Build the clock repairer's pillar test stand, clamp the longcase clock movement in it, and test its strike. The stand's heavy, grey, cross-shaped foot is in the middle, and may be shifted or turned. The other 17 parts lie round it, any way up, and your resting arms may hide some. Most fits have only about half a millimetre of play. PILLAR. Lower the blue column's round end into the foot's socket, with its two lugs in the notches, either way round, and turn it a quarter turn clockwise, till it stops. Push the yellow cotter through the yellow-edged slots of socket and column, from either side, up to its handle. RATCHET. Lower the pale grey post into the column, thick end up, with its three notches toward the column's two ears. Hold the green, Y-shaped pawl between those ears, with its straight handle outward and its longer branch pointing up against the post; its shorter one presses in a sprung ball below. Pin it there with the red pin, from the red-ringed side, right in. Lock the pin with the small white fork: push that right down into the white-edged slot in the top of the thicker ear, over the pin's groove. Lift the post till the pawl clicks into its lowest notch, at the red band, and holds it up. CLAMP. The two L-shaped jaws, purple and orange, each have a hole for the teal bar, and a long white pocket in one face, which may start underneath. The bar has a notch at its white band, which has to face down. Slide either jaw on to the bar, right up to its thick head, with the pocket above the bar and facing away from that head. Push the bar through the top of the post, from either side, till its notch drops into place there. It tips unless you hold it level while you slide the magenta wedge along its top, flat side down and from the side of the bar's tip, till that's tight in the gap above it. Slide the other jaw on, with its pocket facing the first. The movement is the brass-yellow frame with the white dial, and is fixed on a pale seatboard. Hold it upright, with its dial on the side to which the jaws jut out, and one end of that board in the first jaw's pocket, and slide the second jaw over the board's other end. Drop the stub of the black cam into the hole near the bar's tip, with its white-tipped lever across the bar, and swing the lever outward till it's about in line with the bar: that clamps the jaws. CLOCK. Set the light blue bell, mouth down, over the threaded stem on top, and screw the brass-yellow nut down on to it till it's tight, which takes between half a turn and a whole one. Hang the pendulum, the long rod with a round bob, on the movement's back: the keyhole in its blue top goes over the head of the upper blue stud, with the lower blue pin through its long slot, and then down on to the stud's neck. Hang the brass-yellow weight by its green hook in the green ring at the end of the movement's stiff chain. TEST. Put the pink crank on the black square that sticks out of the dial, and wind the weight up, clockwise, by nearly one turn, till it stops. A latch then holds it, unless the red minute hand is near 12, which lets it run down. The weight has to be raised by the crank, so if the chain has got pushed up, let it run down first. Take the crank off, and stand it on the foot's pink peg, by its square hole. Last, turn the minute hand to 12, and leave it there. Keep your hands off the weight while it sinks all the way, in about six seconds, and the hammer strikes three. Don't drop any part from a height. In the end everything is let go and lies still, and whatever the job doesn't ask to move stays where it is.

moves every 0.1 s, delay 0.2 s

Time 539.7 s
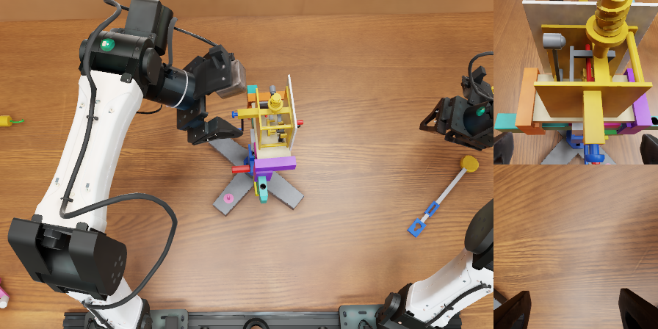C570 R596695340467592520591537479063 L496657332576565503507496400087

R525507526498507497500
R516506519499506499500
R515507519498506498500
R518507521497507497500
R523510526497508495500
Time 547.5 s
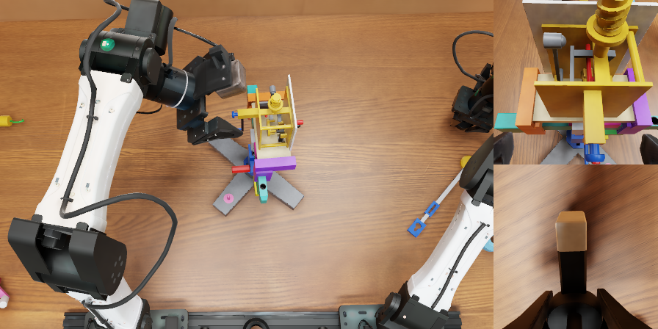C570 R623722355500600498590500456032 L496657332576565503507496400087

R502493504
R501496502
R501498500
hold
hold
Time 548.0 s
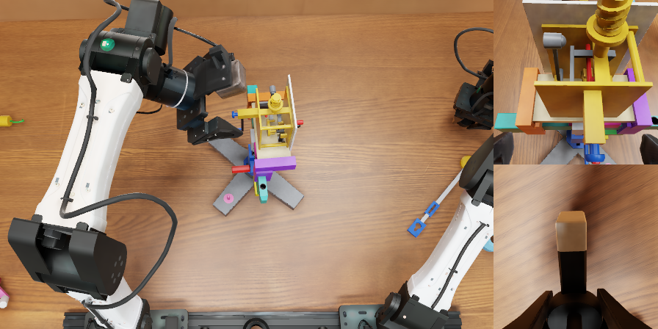C570 R623720356500600500590500456032 L496657332576565503507496400087

hold
R496495499504496498490 L500488492499496497500
R491491497508493497490 L499475484498493495500
R489491493507492497490 L499471480498492494500
R484492490508488497490 L500463472496490491460
R481496488509486497490 L500463468492488489460
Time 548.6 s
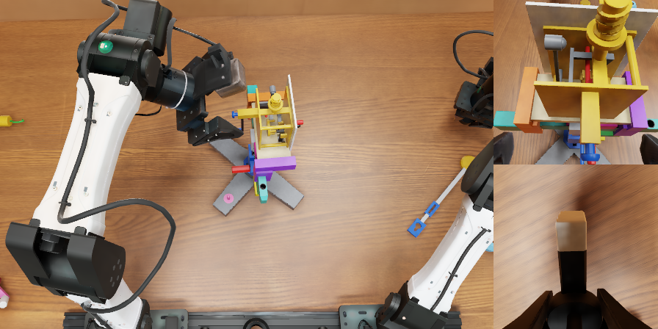C570 R623716357504600507591499458032 L496655331577564505511494401087

R481501486506487498490 L500471471491490489481
R478497486507486498490 L500473470488489488500
R474496486510484497490 L500475468485488487500
R468493483512482496490 L499476466482487487500
R465490482513480496490 L499476466480487486500
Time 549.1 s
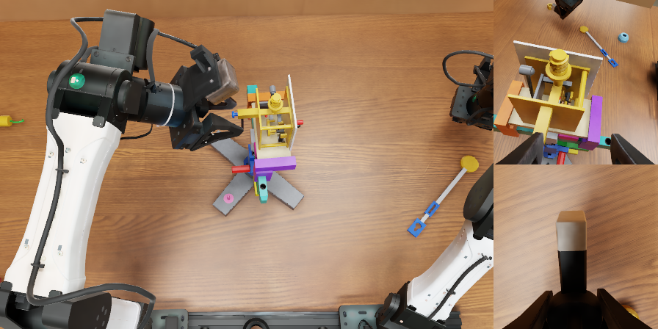C570 R618709354511596524596497471032 L496643321582556511524485404047

R463491482513480496490 L499481469479488486500
R462493481512480496490 L499487472477488486500
R460495480511480496490 L499492474476489487500
R459495480511480495490 L499494476475490488500
R459495481512480495490 L499496479475492489500
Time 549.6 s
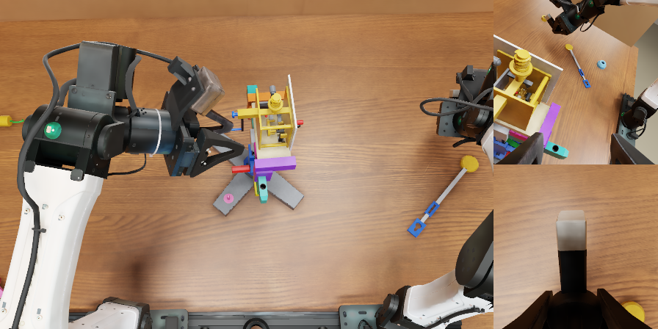C570 R606699349513586549599491491032 L496635310588546513534459415047

R459495480512480495490 L499498482476492489500
R471504485506485498490 L500499487483495492500
R470504485506486497490 L500500487483495493500
R467504485508485496490 L500502487482495492500
R471506485505487497490 L499502489485496494500
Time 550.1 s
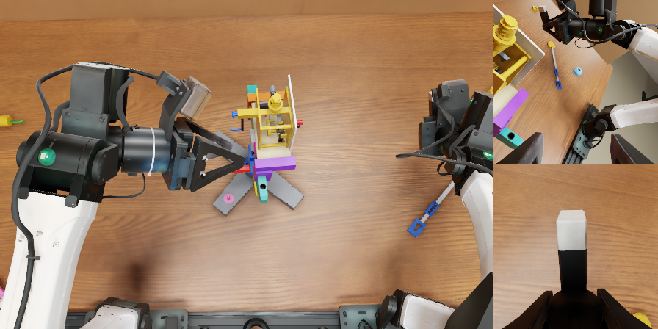C570 R592689343508572569598481508032 L496635304591540511537434434047

R471502486506486497490 L499502489484496494500
R467502485508485496490 L499504490482496493500
R471506485506487497490 L499504491485496494500
R470504485507487497490 L499504492484496494500
R467504485507486496490 L500505491482496494500
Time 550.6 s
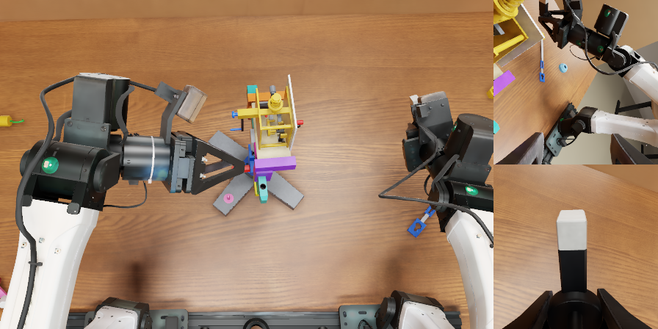C570 R581683338501560580594472519032 L496637301593536508535419452047

R471508486505487496490 L499504492485497495500
R471505487506487495490 L499505493484497495500
R469504485507486494490 L499507493483497494500
R473507487505488495490 L499507494485497495500
R473505487507489495490 L499506494484497495500
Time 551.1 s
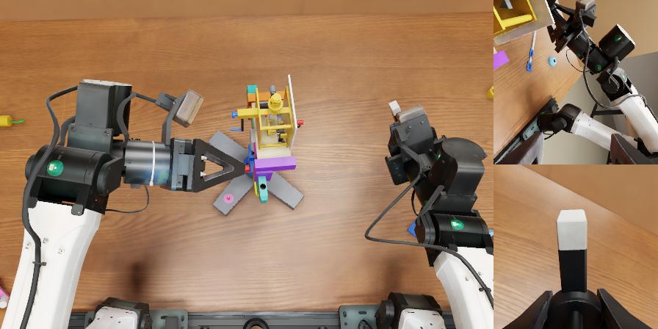C570 R570676333491546588588462528032 L497639300594533505533410472047

R470505486508488494490 L499507494482497495500
R476509488505490494490 L499506495485498495500
R477507489506490493490 L500508496484497495500
R473506488507489492490 L500510498482497495500
R478510490505491493490 L499510497484498496500
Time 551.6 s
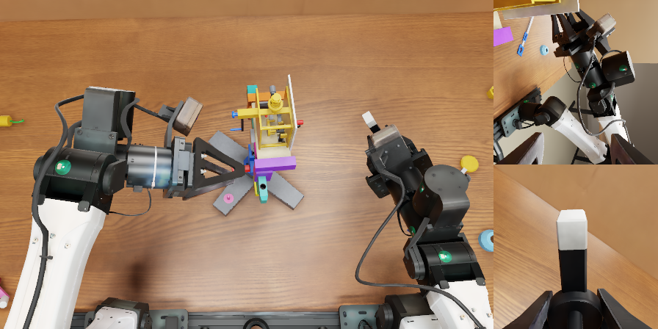C570 R557670327478531593581452535032 L497642299596529502530405494047

R477507490507491492490 L507508496489499497500
R474507489508490491490 L515509497492500498500
R480510492505492492490 L513508494492500499500
R479509492506492492490 L507505491492499500500
R474508491509490491490 L502504493495499500500
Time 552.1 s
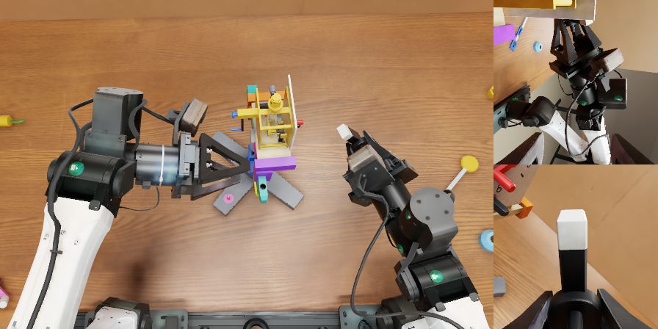C570 R546663322465516592571441538032 L499645301597526501526404506047

R468505487512487490490 L501504493
R468505487512487488490 L501504494
R468507488512487487490 L501503494
R468507489513487487490 L501502495
R469510490513487486490 L500501497
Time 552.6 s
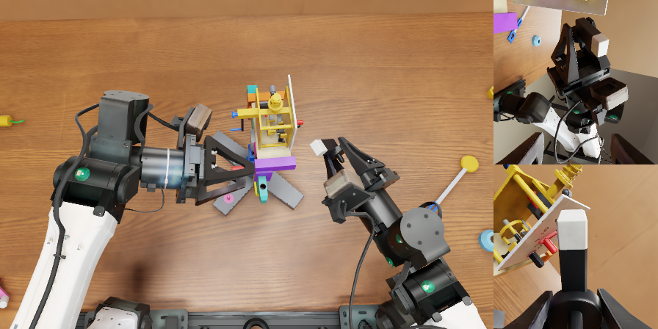C570 R533656316450500586561429535032 L500646299597525500525404513047

R468511490513486486490
R468515490512485485490
R470516490511485485490
R476519493508487487490
R478519494507488488490
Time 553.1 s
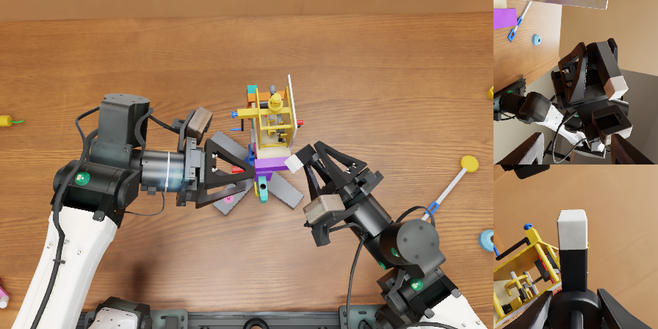C570 R523648310436484575549416524032 L501646298597525500525404512047

R480518494507489489490
R482517495507490490490
R485517496505491491490
R486518497504492491490
R487516498504492492490
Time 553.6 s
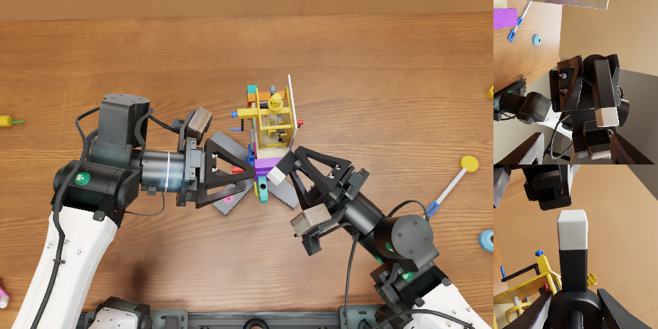C570 R516647308426481564538409517032 L501646298597526500525404512047

R487514499505492492490
R488513498505492493490
R491512500504494494490
R495511502502496495490
R497512505500498496490
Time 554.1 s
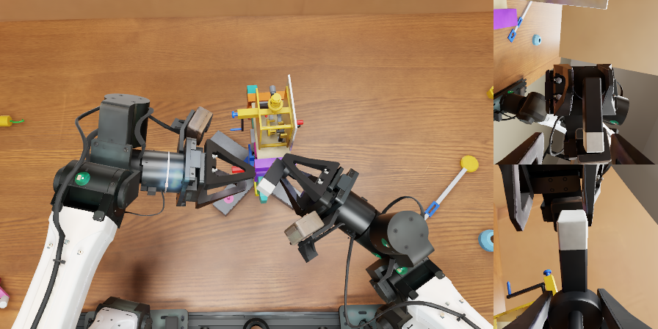C570 R512647305418480554532406513032 L501646298597526500525404512047

R498511506499499497490
R498511506499500497490
R499511506499500497490
R499509505
R500506503
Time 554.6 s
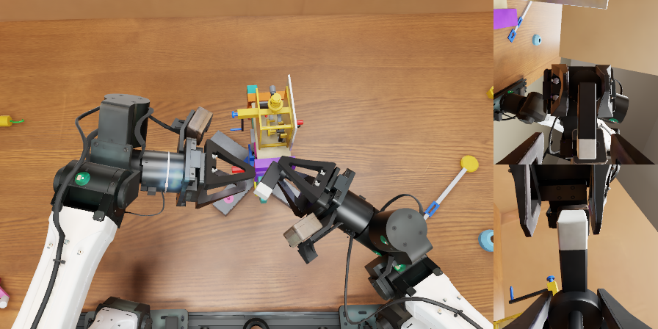C570 R511648305416481551529405512032 L501646298597526500525404512047

R500504501
R500503500
R500502500
R500502501
R500502501
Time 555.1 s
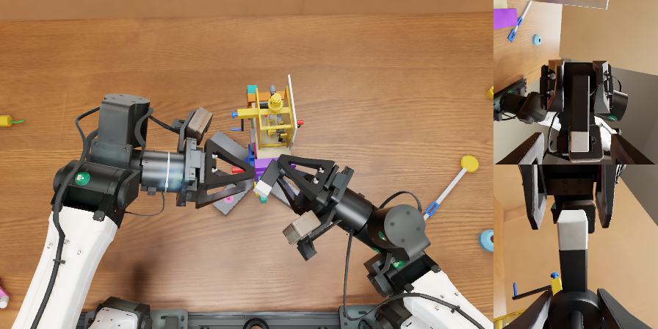C570 R511650306416482551528405512032 L501646298597526500525404512047

R500502500
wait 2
L507501500
L512502500
L513502499
L511503500496499501500
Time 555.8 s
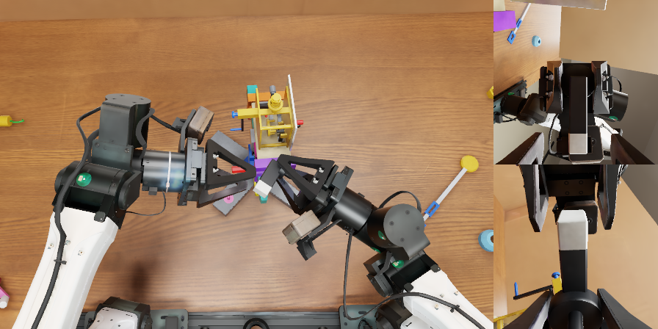C570 R511650306416483551527405512032 L502647299597525500525404509047

L510503501496498501500
L510503501497498501500
L509503500497498501500
L509503500497499501500
L509503501497499501500
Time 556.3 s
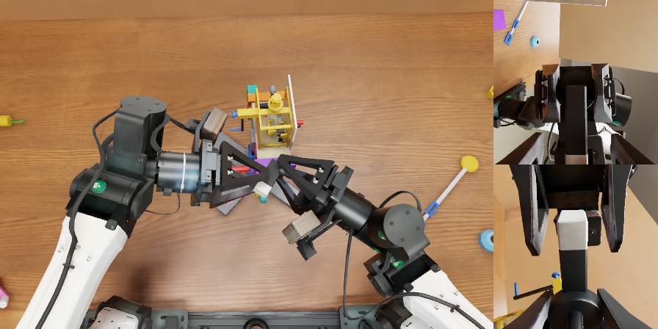C570 R511650306416483551527405512032 L506648298597525500525404508047

L507502501
L505502502497498500500
L503502502
L502501501
hold
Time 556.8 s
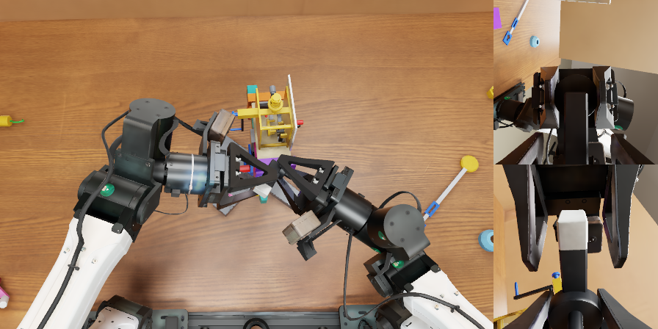C570 R511650306416483551527405512032 L509648298597525500525404509047

L501498500
hold
hold
hold
hold
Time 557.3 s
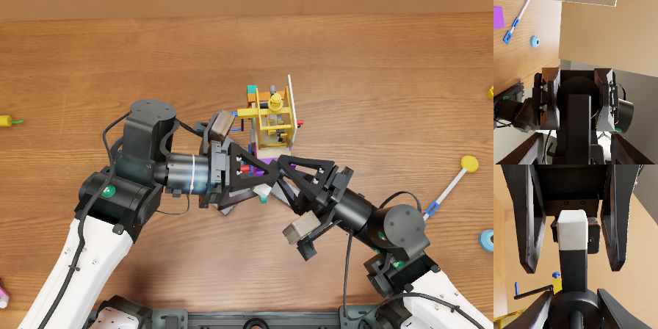C570 R511650306416483551527405512032 L509649298597526500525404511047

hold
L501500500501501500460
L500500500501501500460
L500500501501500500478
L500499501500500500488
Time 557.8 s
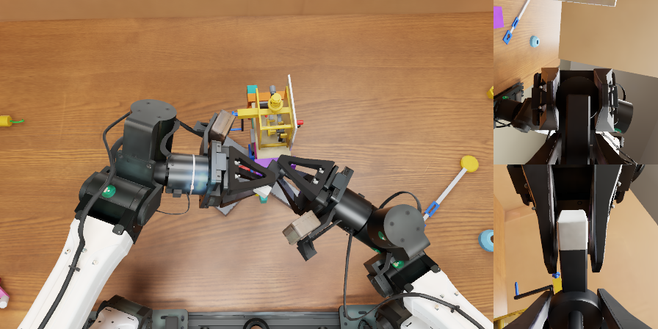C570 R511650306416483551527405512032 L509649298597526500525404511018

L500500501500500500488
L500500501500500500488
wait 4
R500500500500500500514
R500500500500500500514
R500500499500500500512
hold
hold
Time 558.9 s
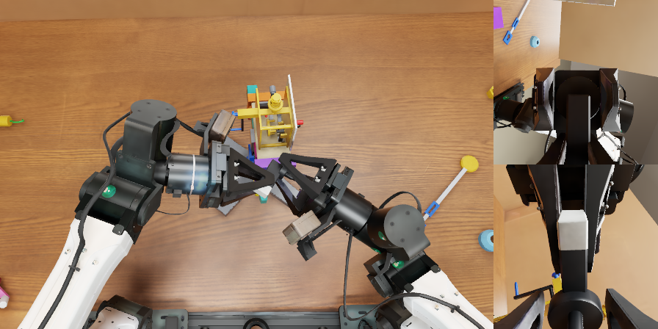C570 R511650306416482551528405512044 L509649298597526500525404511014

hold
R503503499
R506503497
R516505490
R526506485
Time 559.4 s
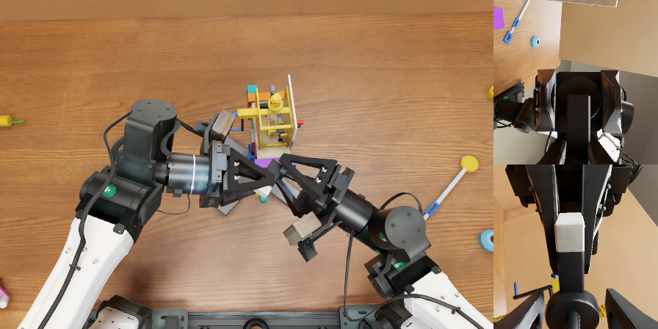C570 R511650305416482551528405512044 L509649298597526500526404511014

R533509481496499500500 L499499501505503502490
R533512480491496500500 L498499501509506505490
R521508484492495501500 L499497502511507503490
R518513484488492501500 L499495503518509503490
R521521486483492499500 L498496503519511504490
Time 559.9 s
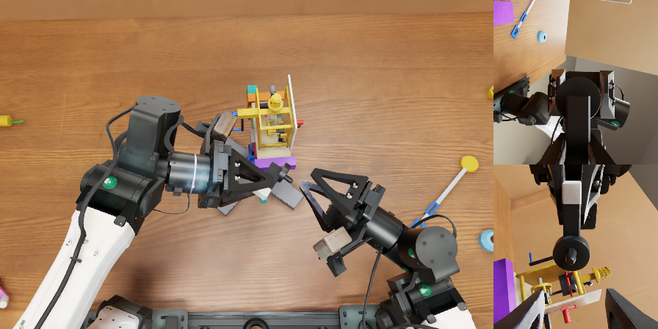C570 R523654301418486556526405515044 L509650298596529497529405514014

R520520487484493500500 L498496504519510503490
R517519484484490500500 L497497506523511503490
R518524484480489500500 L496499505524512504490
R516520485481489500500 L496502507526514505490
R510506483489487500500 L495504509527515506490
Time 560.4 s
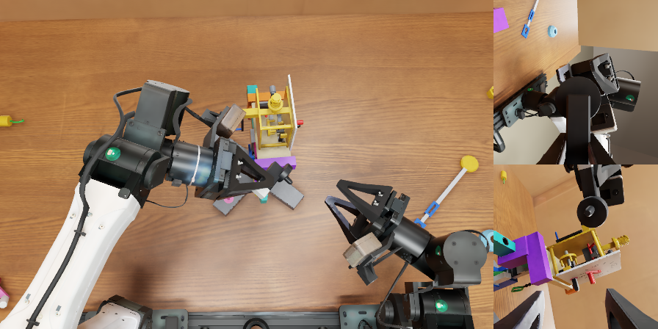C570 R536663298418499557526411536044 L508650298592537489537407495014

R502489487501488499500 L495506508528516506490
R499481492511491497500 L495507508529517506490
R498482494511494497500 L495508508528517507490
R500486498507497498500 L495509508527517507490
R501487500506498499500 L495511507526517508490
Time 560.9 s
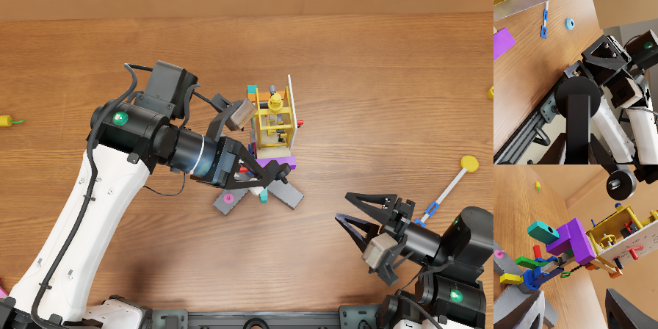C570 R539670294413509549523421556044 L507651300585550483542416465014

R501488501504499500500 L495512506524517508490
R500491500 L496513505524517508490
R500494500 L496514505523517509490
R500496500 L495515504522517509490
R500498501 L495515505522517509490
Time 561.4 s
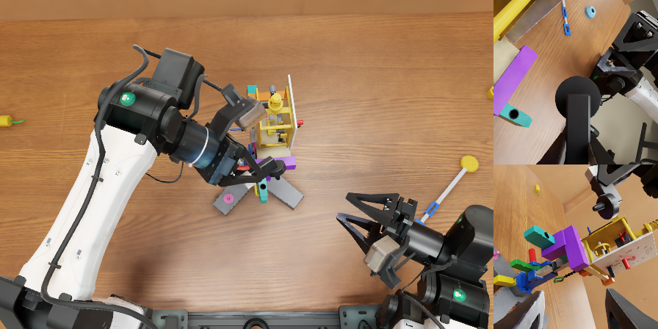C570 R539667293412508547521417552044 L505655303576563484540435436014

L495515505521517509490
L496515505521517510490
L496514504521516509490
L496513505520516509490
L496513503518515509490
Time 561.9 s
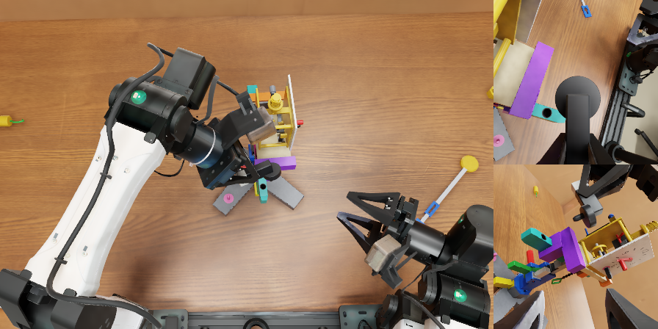C570 R539666294412507547521417552044 L503661305565575487532458415014

L496513502517514509490
L496513502516513508490
L495514500515512508490
L495514497514512508490
L495511496514511507490
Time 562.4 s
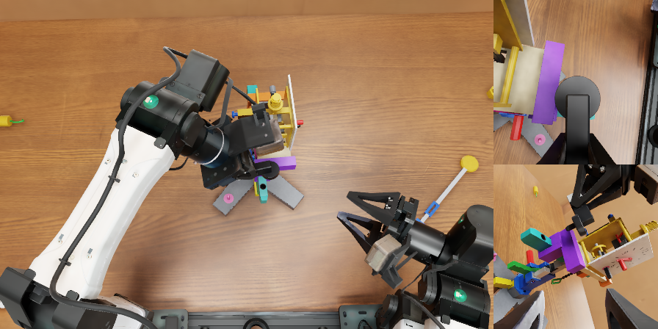C570 R539666294412507547521417552044 L502665308555583495519481404014

L495506495510508505490
L495506495506505503490
L496509495503503502490
L497511494502502502490
L496514494
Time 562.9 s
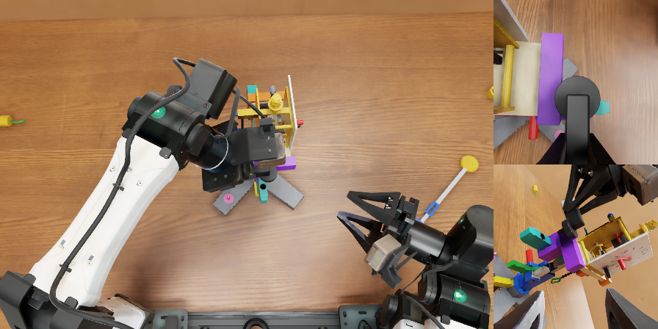C570 R539666294412507548521417552044 L502668308551586500511494401014

L496514494499501503490
L496513495499501503490
L495512496499500504490
L495512496499500504490
L495512496499500504490
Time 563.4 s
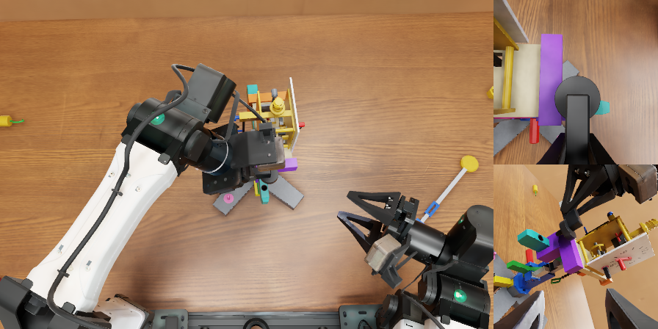C570 R539666294412507548521417552044 L502669308552585501509496400014

L495512496499500504490
L495511496499500504490
L496510498499500504490
L496509499498500504490
L496509499498500504490
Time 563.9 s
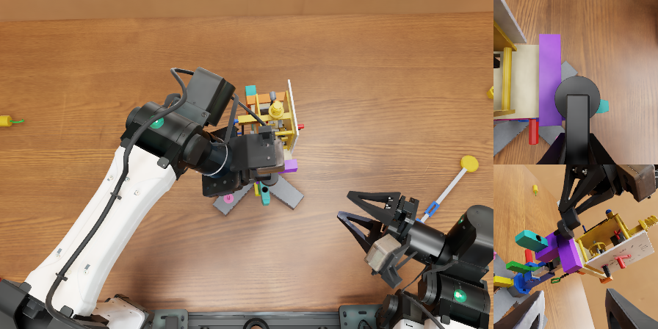C570 R539666294412507548521417552044 L502669307553585501508496400014

L496508499498499504490
L497508500499499504490
L497508500498499504490
L496508500498499504490
L497508500498499503490
L497508501498499503490
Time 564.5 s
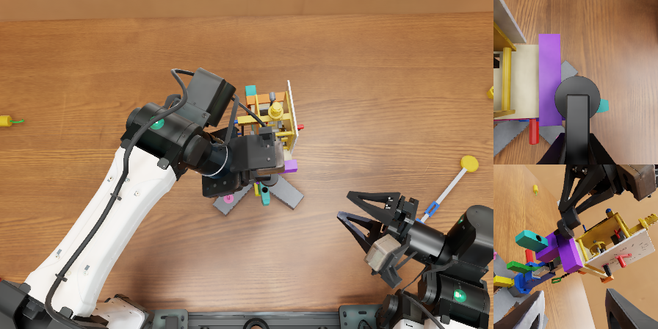C570 R539667294412507548521417552044 L502669307553585502508497400014

L497508500498499503490
L497508500498499503490
L496508500498499503490
L498506499499499502490
L500503498500498501490
L499505497500498502490
L499507496499497503490
L499508496498497503490
L499509495497496503490
L499511494497496503490
L499512494497496504490
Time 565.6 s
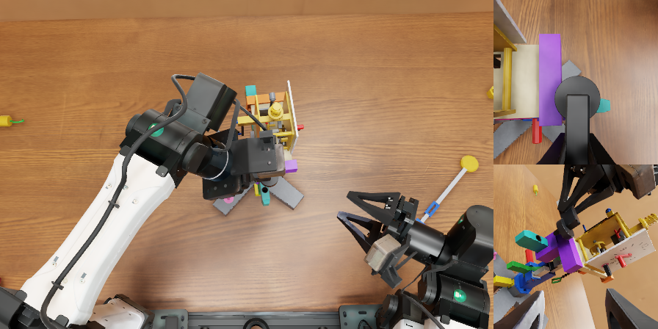C570 R539667294412507548521417552044 L502670306552585505508501400014

L499512494496496504490
L499511495495497503490
L499511495494498503490
L499511496494498503490
L499511496495498502490
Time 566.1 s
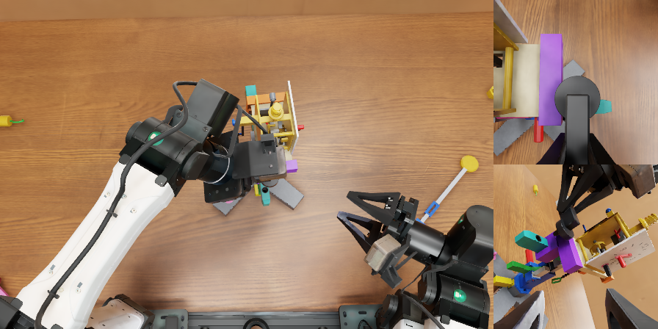C570 R539667294412507548521417552044 L503670306551586509511504401014

L499511496495498502490
L499511496495498503490
L499511496494498503490
L499511496494498503490
L499511496494498503490
L499511496494498503490
L499511496495498503490
L499511496495498503490
L499507497497499502490
L500504498499500500490
L500505497
L499508494497499501490
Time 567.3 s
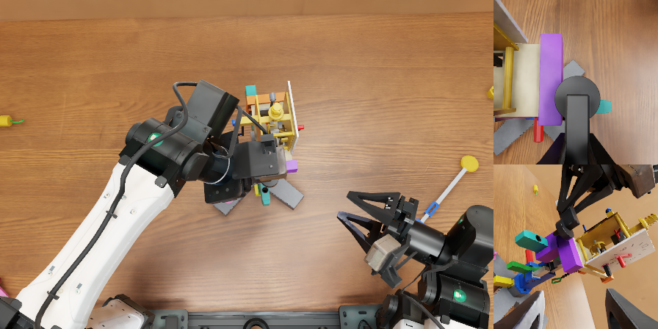C570 R539667294412507548521417552044 L503670306551585509511504401014

L499509494496499501490
L499510493495498502490
L499511493495498502490
L499512493495498502490
L499512493494498502490
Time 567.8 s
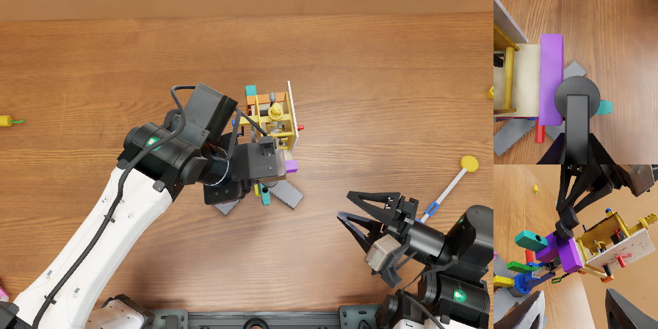C570 R539667294412507548521417552044 L503670306552585511511506401014

L499512493494498502490
L499512493494498502490
L499512494494499502490
L499511494493499502490
L500511494493499502490
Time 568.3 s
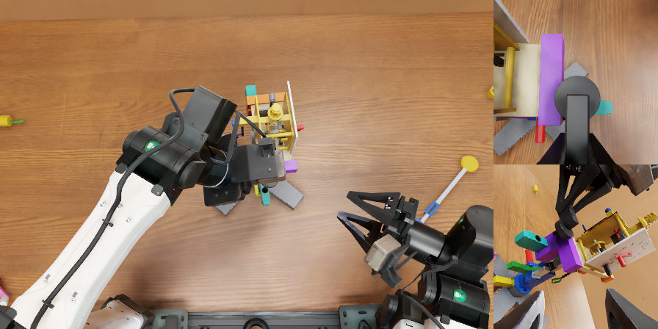C570 R539667294412507548521417552044 L503670306552584512512507401014

L500511494493499502490
L500511494493499502490
L500511494493499502490
L500511494493499502490
L499511494493499502490
L500511494493499502490
L500511494493499502490
L500508496496499501490
L499503498499499500490
L499506497498499501490
L499508495496499501490
L499510494495499501490
L498511493494499501490
L498513492493499502490
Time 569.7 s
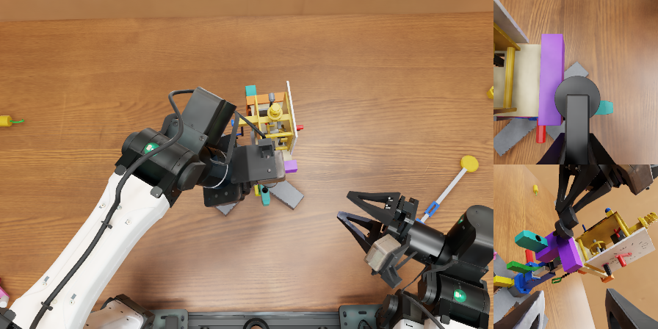C570 R539667294412507548521417552044 L502670306553584513512507401014

L499513492493499501490
L499513493493499501490
L499513493493499502490
L499513493493499502490
L499513493493499502490
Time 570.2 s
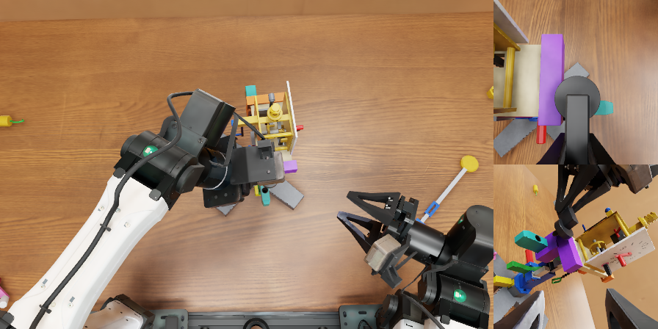C570 R539667294412507548521417552044 L502670306553584514512508401014

L499513493493499502490
L499513493492499502490
L499513493493499502490
L499513493493499502490
L499513493493499502490
L499513493493499502490
L499513493492499502490
L499513493492499502490
L499513493493499502490
L499508496495499501490
L499504498498500501490
L499506497497499501490
L499508496496499501490
L499510495495499501490
L498512494494499501490
L498513494493499502490
L498514493492498502490
L498516493492498502490
L498518493491498502490
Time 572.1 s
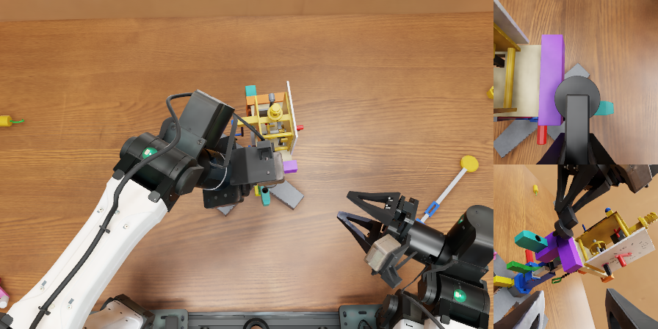C570 R539667294412507548521417552044 L502670306554583514512509401014

L498519493491498502490
L498521494491498502490
L498520494491498502490
L498519494491498502490
L498519494491498503490
